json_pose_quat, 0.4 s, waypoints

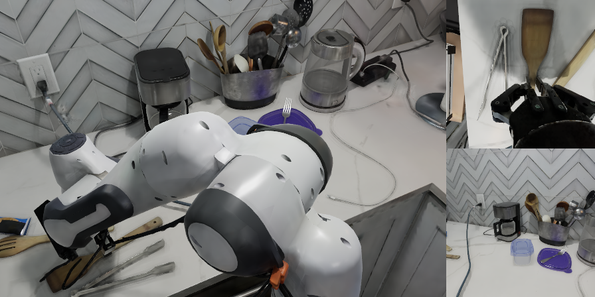R 420 305 19, 0 -1 -100, 94 34 0, 22. Camera -231 202 896, 70 -21 -68, -29 -96 0
{"arm": {"position": [0.420, 0.305, 0.019], "rotation": [0.001, 0.572, 0.820, -0.002], "gripper": 0.022}}

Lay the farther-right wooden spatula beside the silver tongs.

{"arm": {"gripper": 0.063}}
